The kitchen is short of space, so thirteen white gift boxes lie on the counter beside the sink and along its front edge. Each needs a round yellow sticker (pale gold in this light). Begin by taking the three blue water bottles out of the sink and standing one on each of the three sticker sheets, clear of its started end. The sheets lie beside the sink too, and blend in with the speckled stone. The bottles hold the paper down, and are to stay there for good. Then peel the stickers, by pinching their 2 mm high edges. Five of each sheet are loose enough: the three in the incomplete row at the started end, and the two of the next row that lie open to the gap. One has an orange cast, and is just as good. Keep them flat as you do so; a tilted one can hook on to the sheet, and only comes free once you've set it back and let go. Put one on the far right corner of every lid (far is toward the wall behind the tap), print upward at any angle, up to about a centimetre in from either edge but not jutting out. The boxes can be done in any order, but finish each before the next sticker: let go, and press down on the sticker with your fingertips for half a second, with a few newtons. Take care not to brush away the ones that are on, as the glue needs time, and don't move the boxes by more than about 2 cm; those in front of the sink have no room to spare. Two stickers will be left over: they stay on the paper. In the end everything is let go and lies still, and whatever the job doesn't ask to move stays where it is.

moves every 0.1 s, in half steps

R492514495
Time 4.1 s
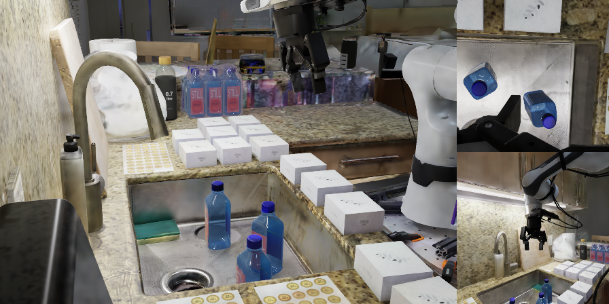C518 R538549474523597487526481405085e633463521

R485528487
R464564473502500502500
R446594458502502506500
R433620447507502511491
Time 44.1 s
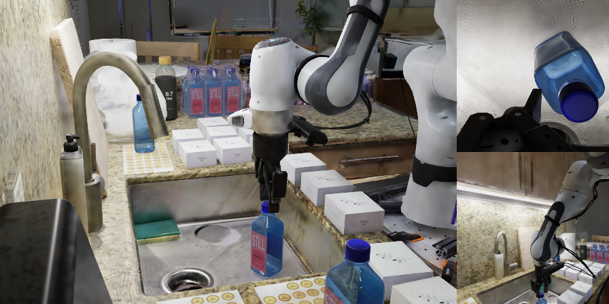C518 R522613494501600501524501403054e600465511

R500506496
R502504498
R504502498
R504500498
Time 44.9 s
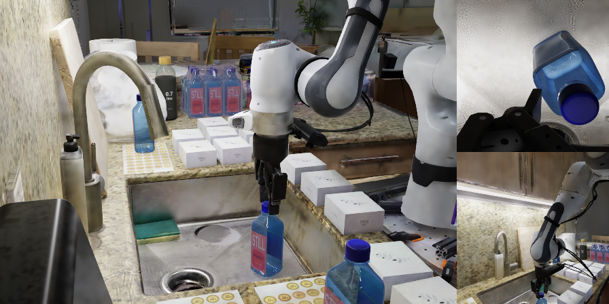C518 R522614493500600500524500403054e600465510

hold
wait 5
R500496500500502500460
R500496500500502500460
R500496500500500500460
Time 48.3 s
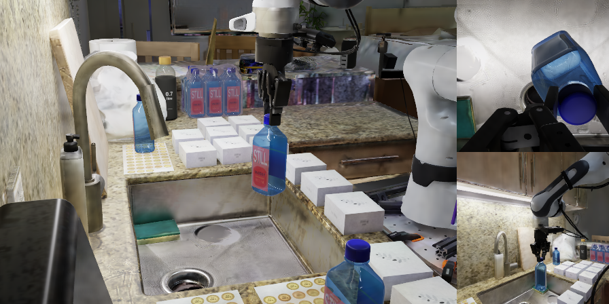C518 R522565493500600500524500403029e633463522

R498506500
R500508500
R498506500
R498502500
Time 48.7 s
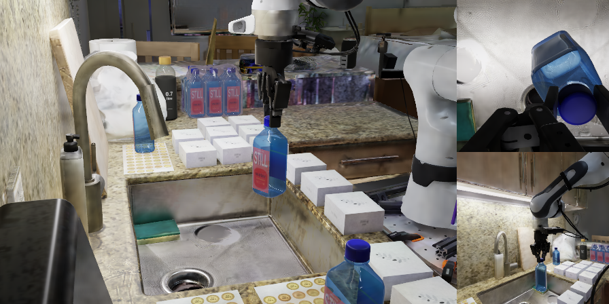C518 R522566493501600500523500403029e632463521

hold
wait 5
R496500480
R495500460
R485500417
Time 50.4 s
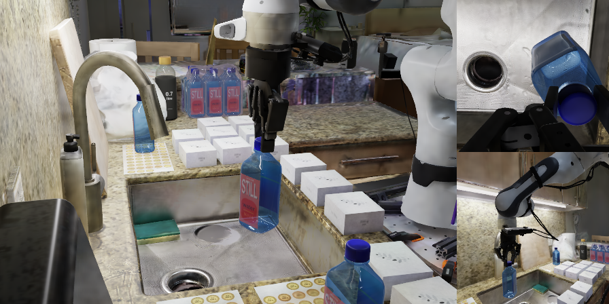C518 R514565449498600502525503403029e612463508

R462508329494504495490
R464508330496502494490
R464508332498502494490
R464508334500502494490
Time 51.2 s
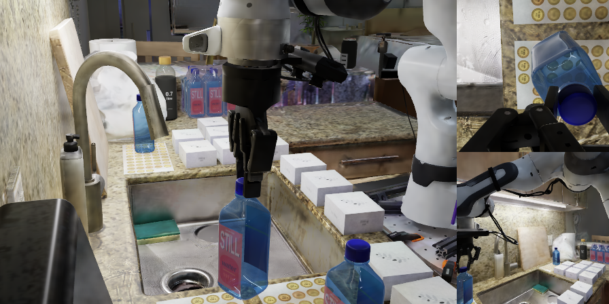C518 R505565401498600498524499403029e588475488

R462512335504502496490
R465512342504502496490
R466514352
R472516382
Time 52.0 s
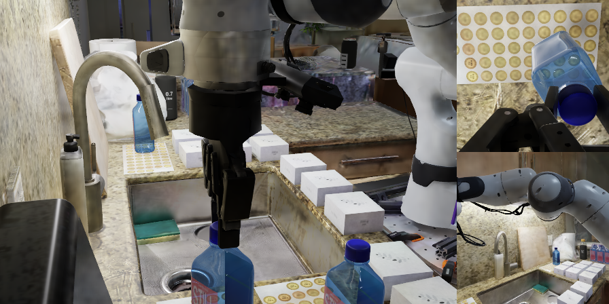C518 R498566372500600498522499403029e573499467

R505508486
R509508489
R511510489
R511510491
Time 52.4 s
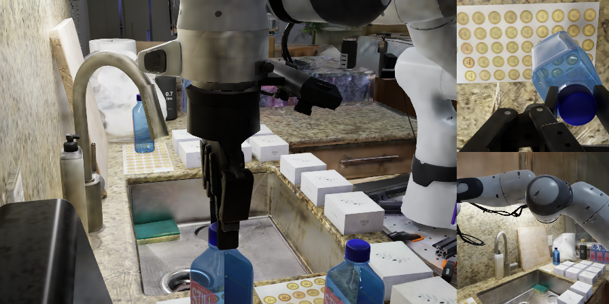C518 R498566371500600499523499403029e573501466

R505508494
R502506498
R496502502
R496498504
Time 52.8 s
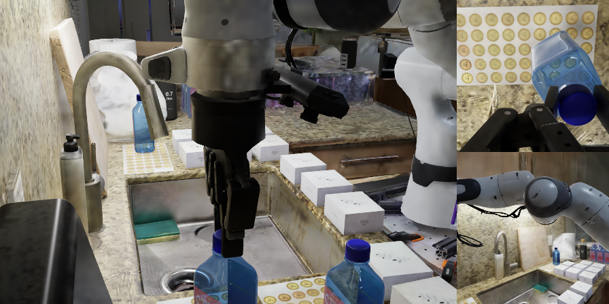C518 R499567370500600500523500403029e573502465

R496498504
hold
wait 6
R502512502
R502524502
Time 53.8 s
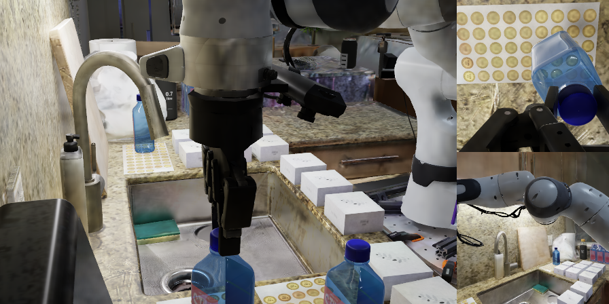C518 R499567371500600500523500403029e573502465

R502536502
R502542500
R500540498
R498536496
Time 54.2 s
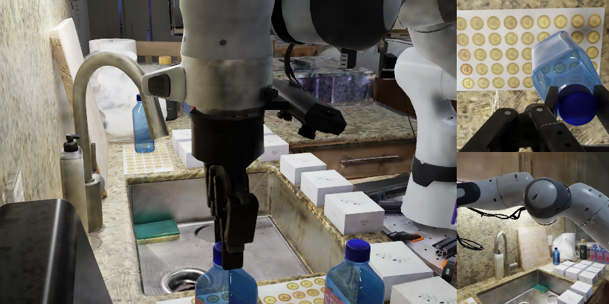C518 R499572371501600501523501403029e573502465

R496528498
R496522498
R496516498
R496514498
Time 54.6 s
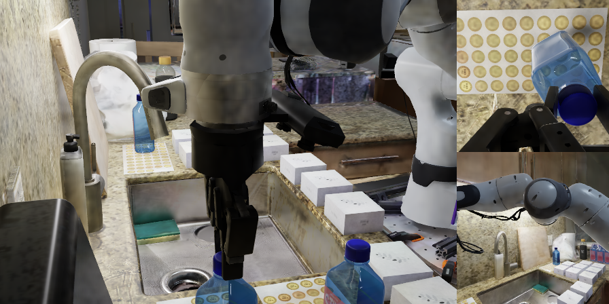C518 R499574371501600501523501403029e573502465

R496512498
R496512498
R496510498
R496508498
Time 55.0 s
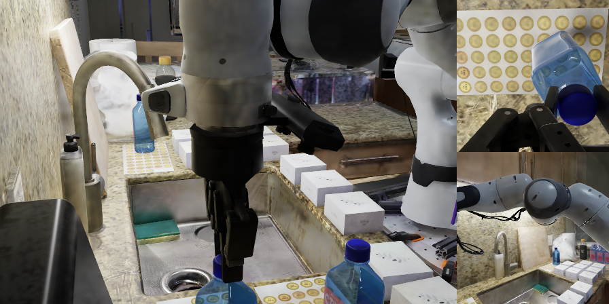C518 R499575371501600501523501403029e573502465

R496508498
R496506498
R498506500
hold
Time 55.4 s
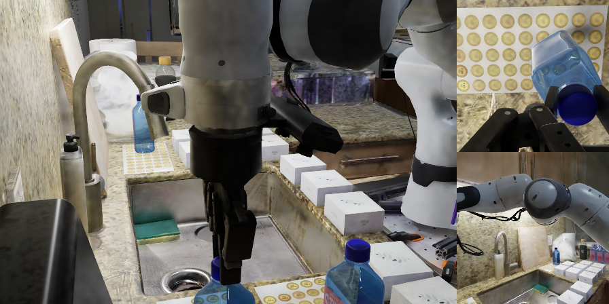C518 R499576371500600501523500403029e573502465

hold
hold
hold
hold
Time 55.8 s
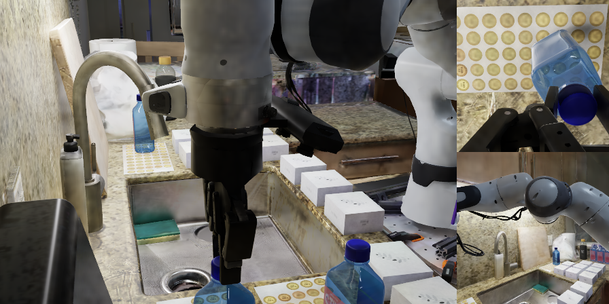C518 R499576371500600500523500403029e573501465

hold
hold
hold
hold
hold
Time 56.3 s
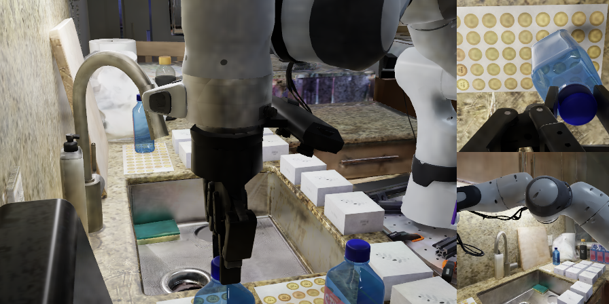C518 R499576371500600500523500403029e573501465

R502502500500500498540
R502502500500500498540
R502500500500500498540
R504500500502500498534
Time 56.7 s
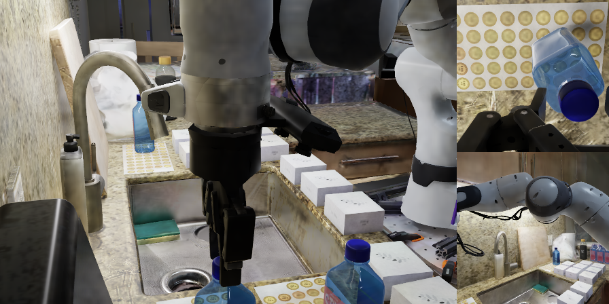C518 R498575371499600500523500403052e573501466

R506498498502500498524
R506498498502498498515
R506482498502498498506
R506468498
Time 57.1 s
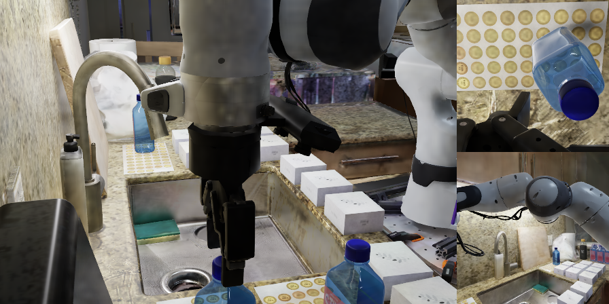C518 R498575371499600499523499403072e573501466

R505456508
R506448520
R495456565
R487468607
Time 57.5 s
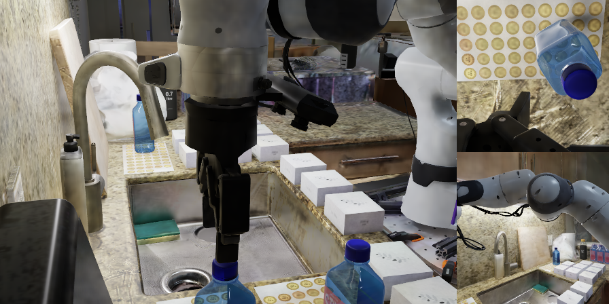C518 R496568374498600499522499402072e573498468

R478484648504498496500
R476496671501496494500
R471520653501496494491
R464540627502496496491
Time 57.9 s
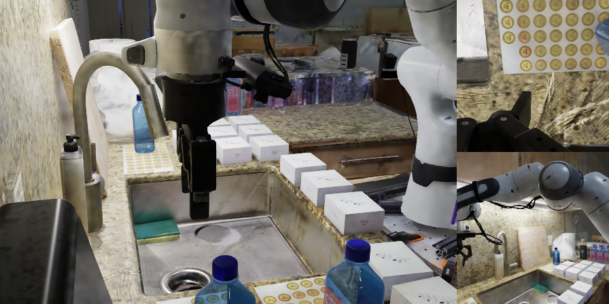C518 R488567396499600500521500402066e574489478

R452580574500496496481
R440612529500494496489
R452646500500494496480
R462670483500494496489
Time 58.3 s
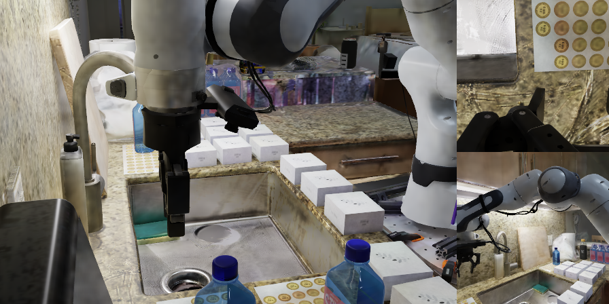C518 R481579405499600500521501402049e571489481

R476668480500494498491
R487656483
R491616489
R493582491
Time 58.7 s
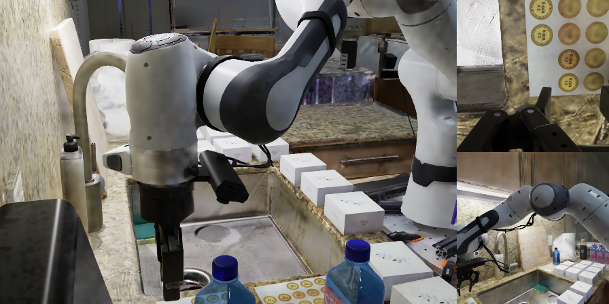C518 R479605403501600499521499402040e565499477

R493542493502494500500
R494518495502494502500
R494506495502494502500
R494504495502494502500
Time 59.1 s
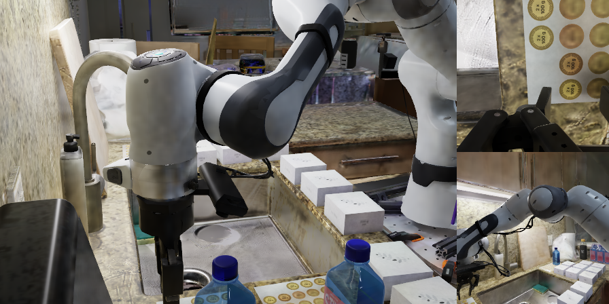C518 R478608403500600499521499402040e564501477

R496504494502494502500
R496504496502494500500
R496504496
R496504494
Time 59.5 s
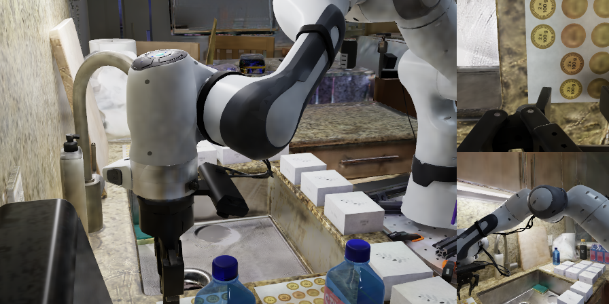C518 R478608403500600499523499403040e564501476

R496504494
R498504496
R498504498
hold
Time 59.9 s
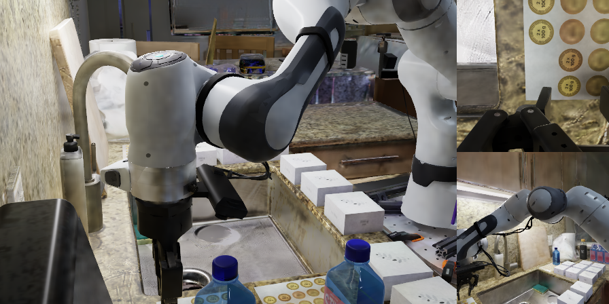C518 R477608402499600500524500403040e564502476

hold
hold
R504498500
R504498500
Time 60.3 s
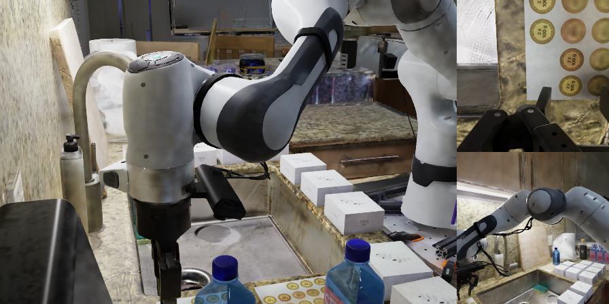C518 R477608402500600500524500403040e563502475

hold
hold
R502508500
R500516500
R500516500
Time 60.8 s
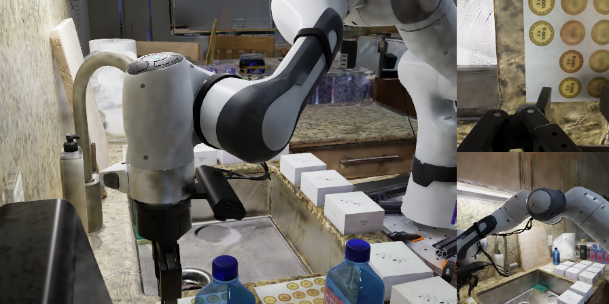C518 R478609402501600500523500403040e563502475

R500518498
R496518498
R494518497
R494518495498500504493
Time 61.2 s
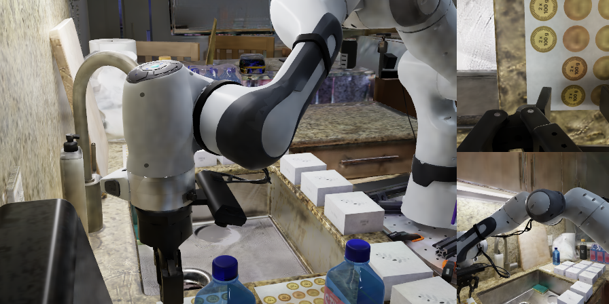C518 R478612403502600501523500403039e563503475

R492518495498500504493
R492516495498500504492
R492514495
R489510493
